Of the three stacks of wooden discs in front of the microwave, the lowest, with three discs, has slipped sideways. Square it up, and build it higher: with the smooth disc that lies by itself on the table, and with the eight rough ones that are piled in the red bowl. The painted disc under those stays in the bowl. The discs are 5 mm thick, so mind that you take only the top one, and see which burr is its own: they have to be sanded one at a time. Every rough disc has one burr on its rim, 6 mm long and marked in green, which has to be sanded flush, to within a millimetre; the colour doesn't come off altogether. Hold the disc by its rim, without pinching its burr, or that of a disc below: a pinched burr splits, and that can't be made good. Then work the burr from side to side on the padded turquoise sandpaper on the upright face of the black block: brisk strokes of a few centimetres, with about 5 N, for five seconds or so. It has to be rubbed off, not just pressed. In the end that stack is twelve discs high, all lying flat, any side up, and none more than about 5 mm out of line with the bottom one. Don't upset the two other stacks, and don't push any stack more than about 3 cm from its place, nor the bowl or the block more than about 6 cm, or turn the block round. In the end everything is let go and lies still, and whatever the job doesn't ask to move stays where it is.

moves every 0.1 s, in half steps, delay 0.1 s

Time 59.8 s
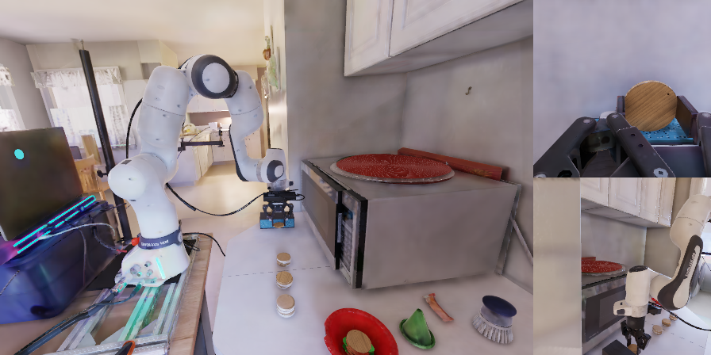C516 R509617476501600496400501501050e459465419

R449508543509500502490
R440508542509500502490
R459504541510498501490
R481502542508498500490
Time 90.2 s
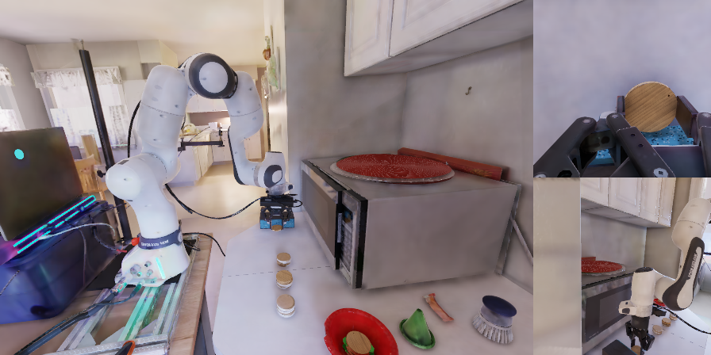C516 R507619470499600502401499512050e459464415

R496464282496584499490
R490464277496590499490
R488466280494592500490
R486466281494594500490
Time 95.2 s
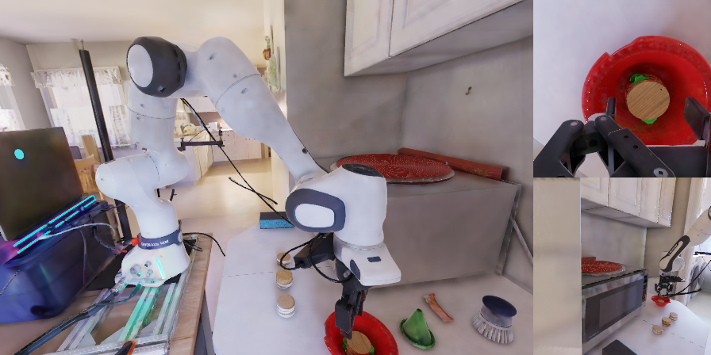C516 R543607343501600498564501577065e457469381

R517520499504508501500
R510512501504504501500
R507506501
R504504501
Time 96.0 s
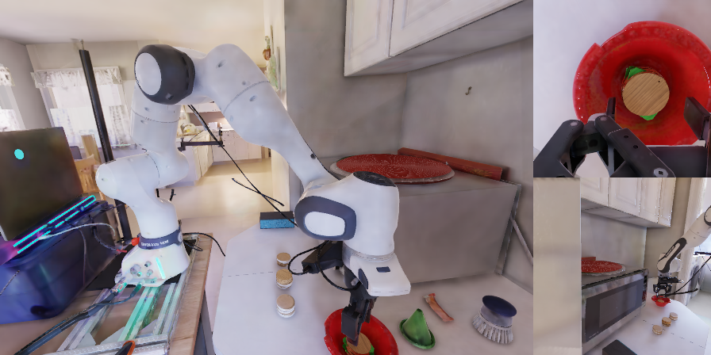C516 R546610342500600500568500573065e460472380

hold
hold
hold
hold
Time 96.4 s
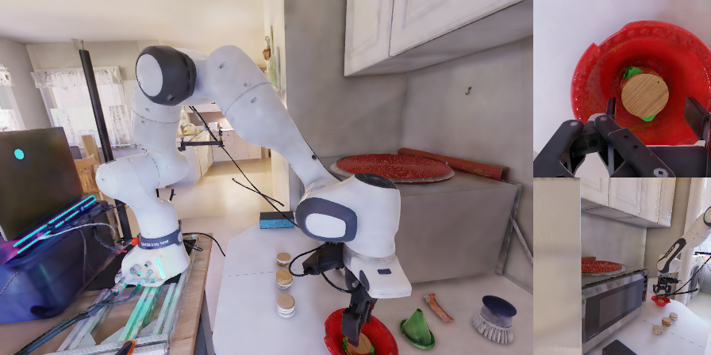C516 R546611342500600500568500574065e461473379

hold
hold
R499514499500490500500e502506491
R499542499500472500500e509522473
R499554499500464500500e510530463
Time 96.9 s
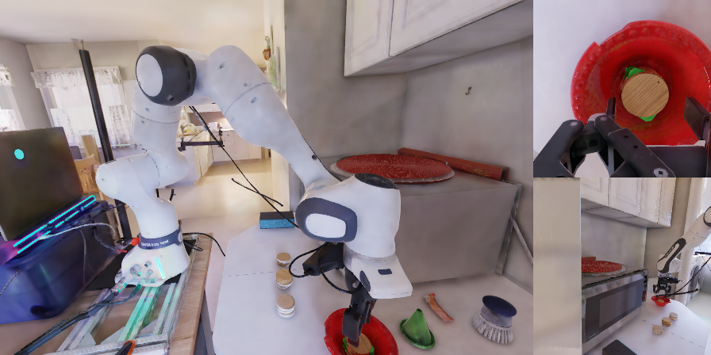C516 R546611342500600500565500576065e461473379

R501548496499470499500e508526464
R508532491498482496500
R511514491497492494500
R512502492497496494500
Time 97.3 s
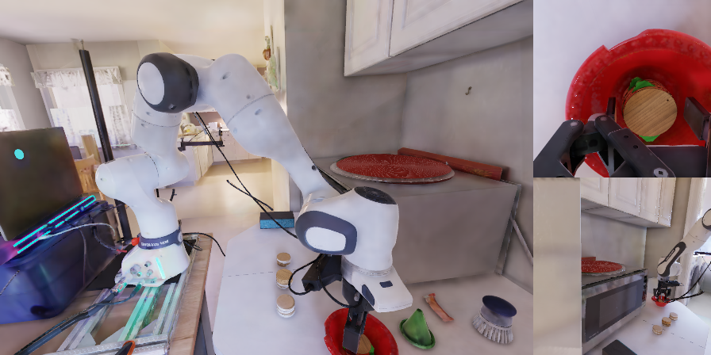C516 R544618343498600501555500583065e463476376

R511498494497496494500
R510498495497496494500
R507500495
R503502497
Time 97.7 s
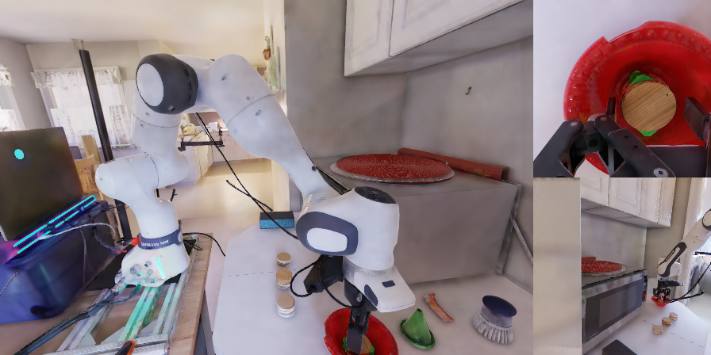C516 R546617342499600500553500584065e463476375

R500504500
R497504503
R497502503
R497500503
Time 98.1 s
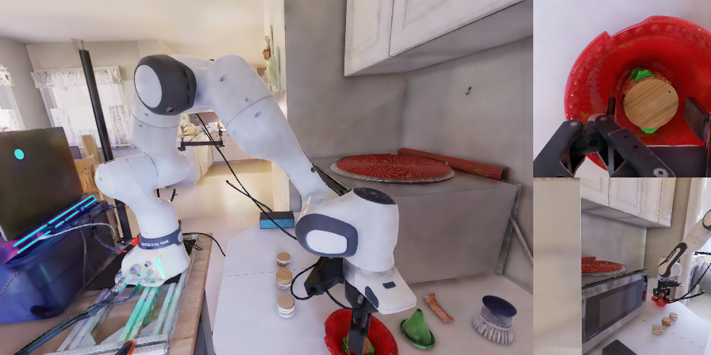C516 R546618342500600500553500585065e462477374

R497500503
R496498502
hold
hold
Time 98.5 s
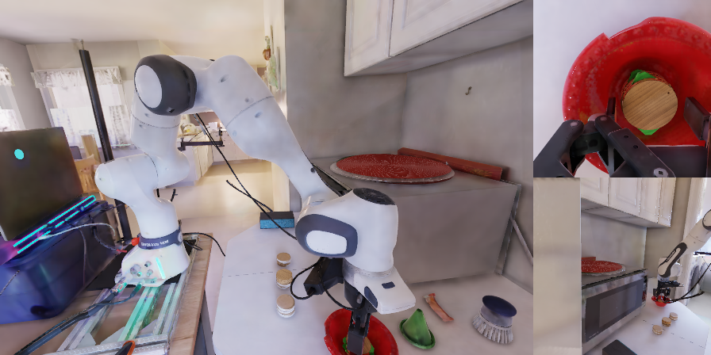C516 R546618342500600500554500584065e462477374

hold
hold
hold
hold
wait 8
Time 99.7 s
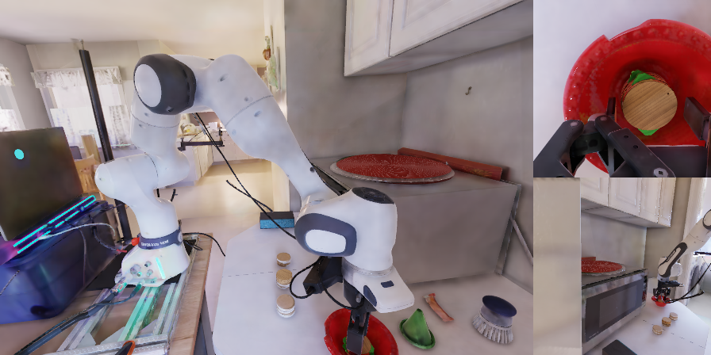C516 R546618342500600500554500584065e462476375

hold
hold
R501502499500500500470
R501502499500500500470
R500502500500500500474
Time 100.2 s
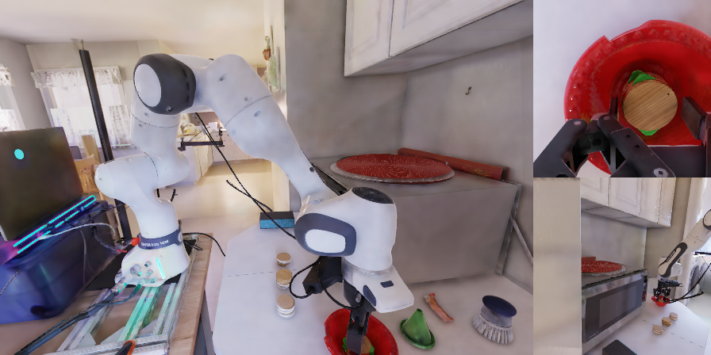C516 R546618342500600500554500584056e462476375

R500502500500500500484
R500502500500500500485
R501502501500500500485
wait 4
R501486501
R501472501500498500490
R485442522500480500490
R469414545501460501490
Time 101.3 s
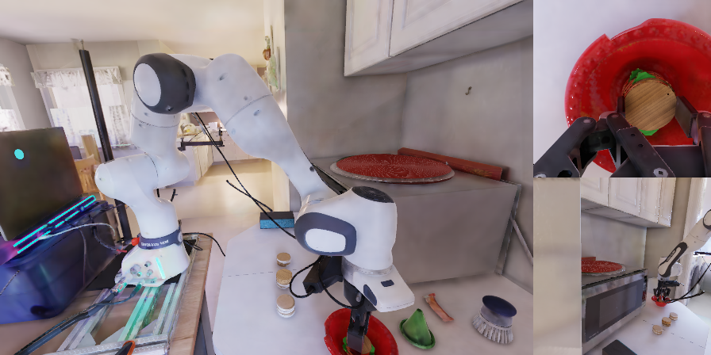C516 R546617342501600500553500585050e461475375

R435422592501438501490
R402440627502426504490
R376462650502420504490
R368478656499416501490
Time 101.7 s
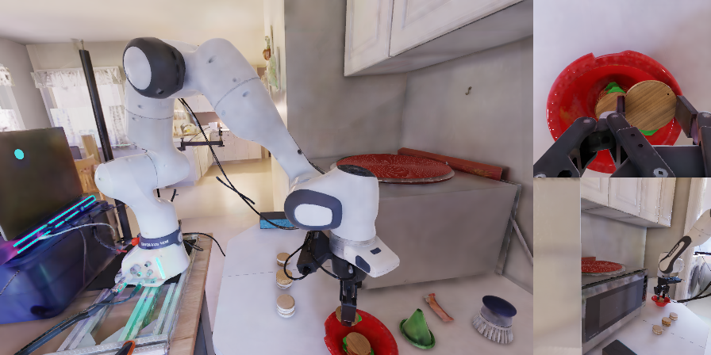C516 R540608355500600501527499596050e454467381

R369484654499414499490
R372484651499414499490
R383482651497414497490
R393482652497414497490
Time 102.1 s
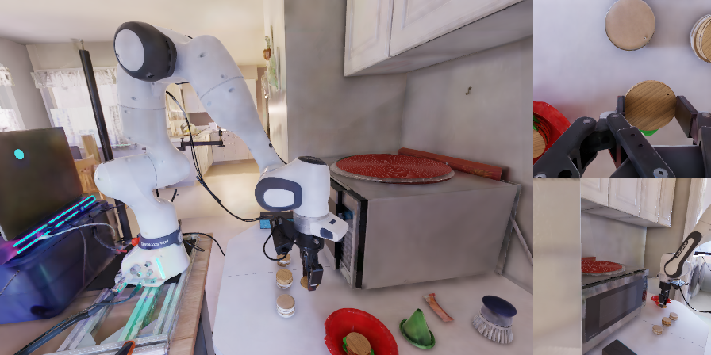C516 R523608380499600502485498599050e445458391

R409482658497416497490
R423482660497416497490
R444482668498416496490
R459482672498416496490
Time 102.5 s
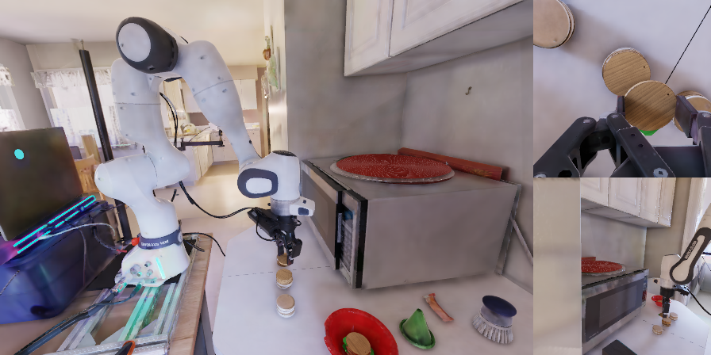C516 R510608406499600501444498583050e438453402

R479484674498416496490
R493486676500416497490
R508488678500416497490
R518490682501416499490
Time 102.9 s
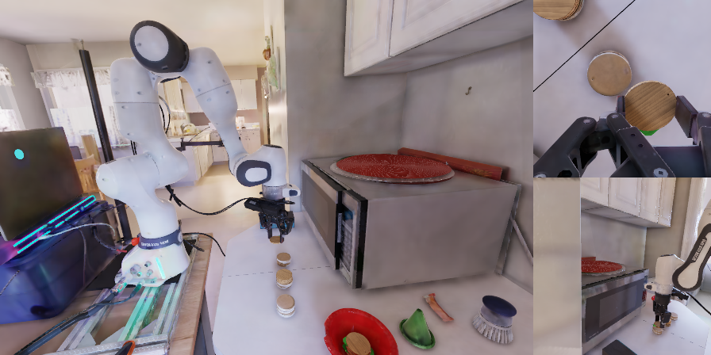C516 R504607433500600500415500553050e436452411

R522508683501418501490
R523524682503420506490
R522552651505442507490
R522576618506464508490
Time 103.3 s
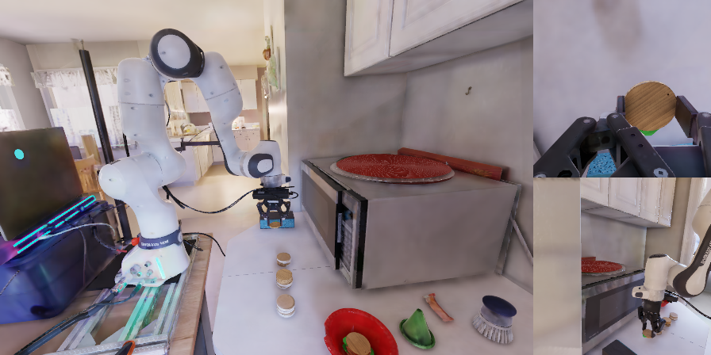C516 R505606459503600498401504512050e442455413

R520578576503484508490
R520570549503494508490
R521546533503498506490
R522524523
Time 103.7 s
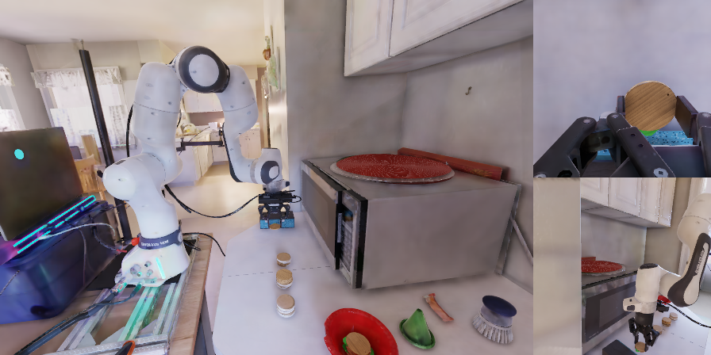C516 R505616469500600499400500501050e455462413

R523508519
R521502516
R519500515
R518500513
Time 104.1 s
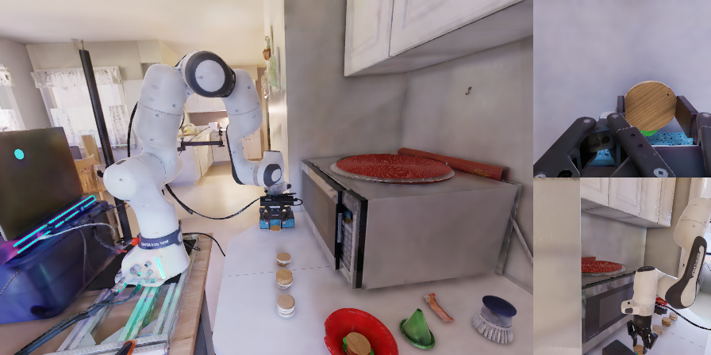C516 R505618471499600500400499500050e459464413

R515500511
R509502505
R504504501
hold
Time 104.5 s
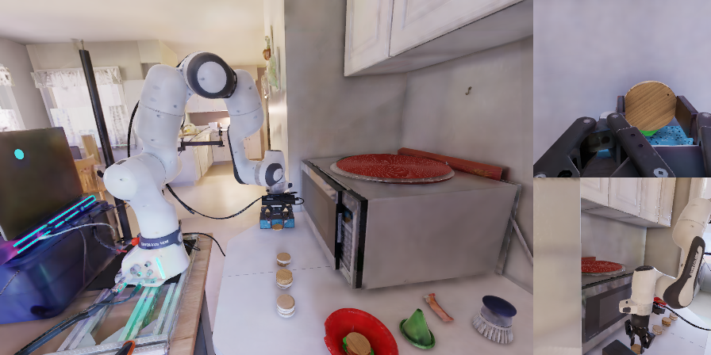C516 R508618472500600501400500500050e460465413

hold
hold
hold
hold
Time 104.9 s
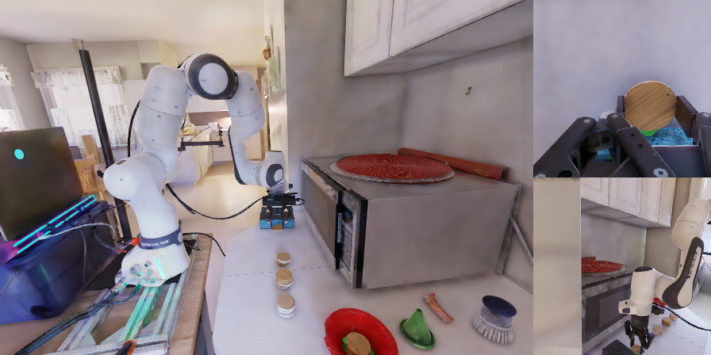C516 R508618472500600501400500500050e460465413

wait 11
R475498507
R450498519
R483498522
R524496522
R566496520
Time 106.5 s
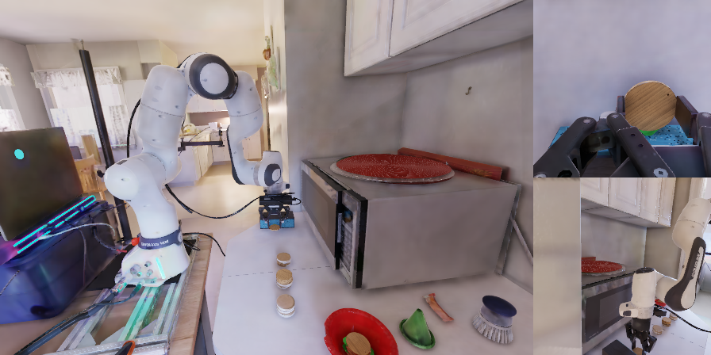C516 R504619474499600499400499501050e460465415

R573498524
R524504527
R469512531506498503490
R426514530506496503490
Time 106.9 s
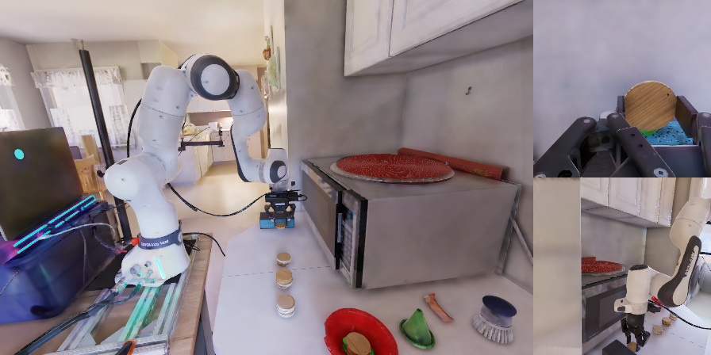C516 R511617474501600498400501502050e461465415

R422512532506498503490
R467506527507498501490
R521500527508498500490
R562498527508498500490
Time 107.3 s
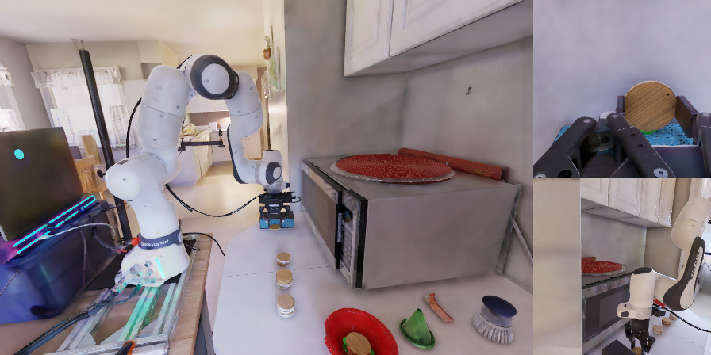C516 R505618474500600496400500501050e460465416

R569498528508498500490
R525502529510498501490
R473508532510498504490
R431510531510498504490
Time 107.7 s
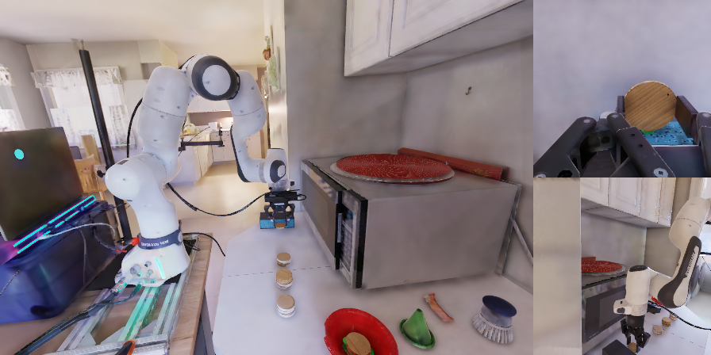C516 R511617474502600496400502501050e461466416

R424510533510498504490
R466506534510498504490
R519500536510498501490
R560496536510498501490
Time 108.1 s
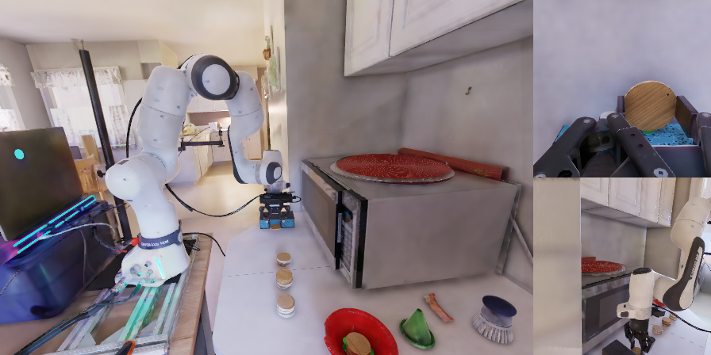C516 R505619475500600496400500501050e460465416

R567498537510498501490
R526500537510498501490
R475506539511500502490
R434508537511498502490
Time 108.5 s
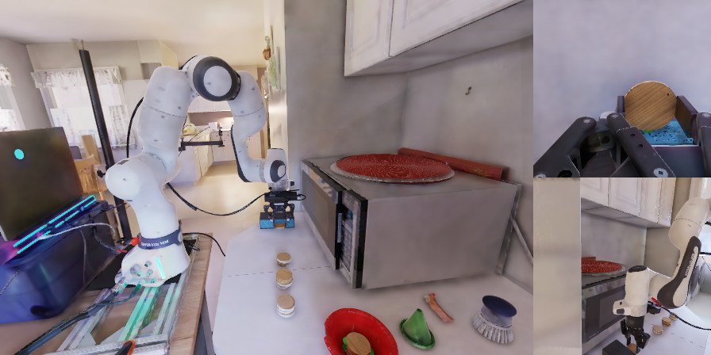C516 R511617475501600495400501501050e461466416

R427506539511498502490
R466504537511498502490
R514498535510498501490
R557498536510498501490
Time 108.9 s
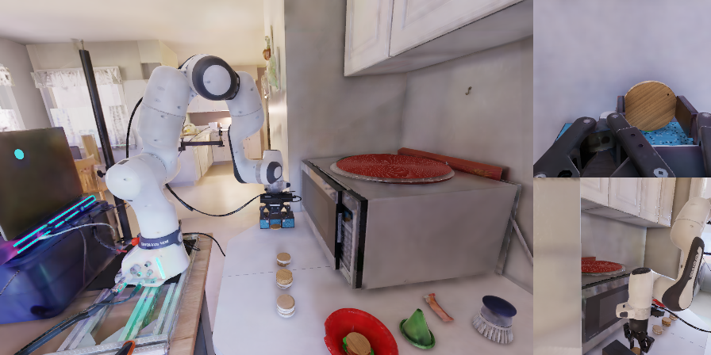C516 R506618475500600496400500501050e461466416

R564498537510498501490
R526500537511498502490
R475506539513498504490
R435506538513498504490
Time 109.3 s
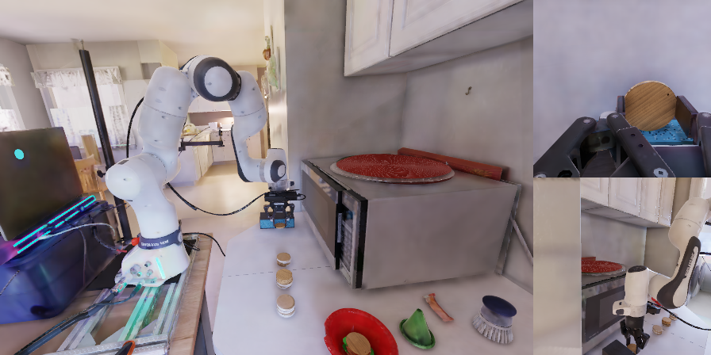C516 R511617475501600495400501501050e461466416

R427506539513498504490
R465504535511498502490
R513500536510498501490
R554498536510500501490
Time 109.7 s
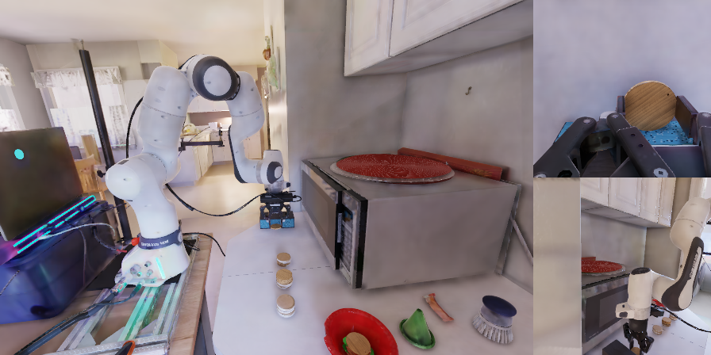C516 R506618475500600496400500501050e461466416

R563498538510500501490
R526500540511498502490
R476504543513498504490
R435506541513498504490
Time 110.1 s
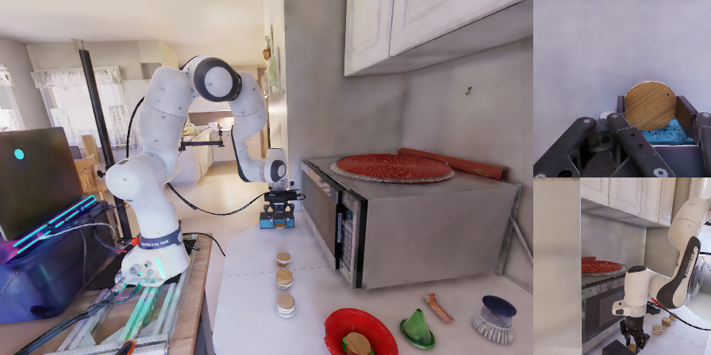C516 R510617476501600495400501501050e462466416

R427506541513498504490
R463504540511498502490
R512500538513498501490
R553498540511498500490
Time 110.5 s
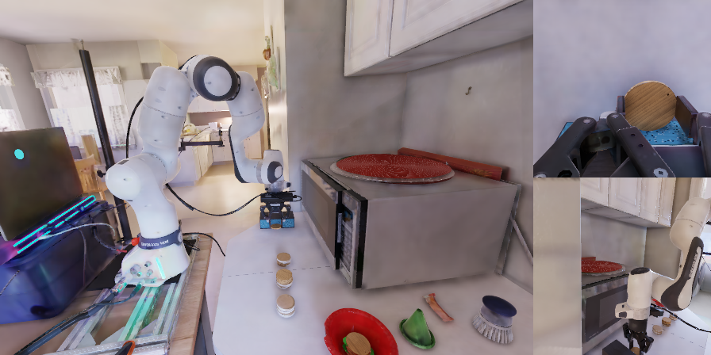C516 R506618476500600495400500501050e461466416

R561498540511498500490
R526500540513498501490
R485504543511498502490
R456504541513498504490
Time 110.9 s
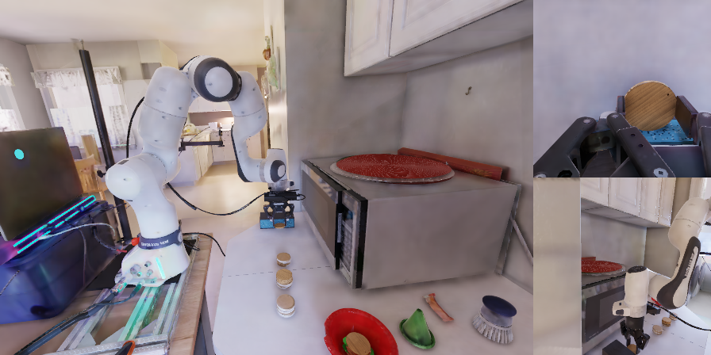C516 R510618476501600495400501502050e462466416

R440504542513498504490
R431504543511498502490
R451502542511498502490
R473500541513498501490
